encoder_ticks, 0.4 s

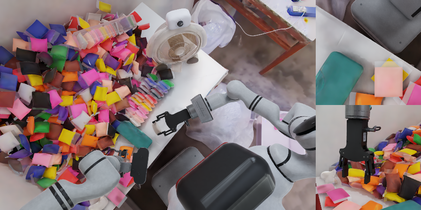R joints -2 105 -109 -79 -70 -61 71, 264 -27 96, 25 92 -30, 97 -24 6, 48. L joints -74 -65 160 115 95 63 -132, 234 163 101, -1 -1 -100, -71 70 0, 63. Camera 180 42 849, 21 -16 -97, -61 -79 0
2029,3245,802,1150,1253,1353,2858,48,1207,1307,3867,3352,3124,2760,548,63

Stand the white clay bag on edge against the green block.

2085,3223,770,1123,1185,1395,2938,28,1207,1307,3867,3352,3124,2760,548,64
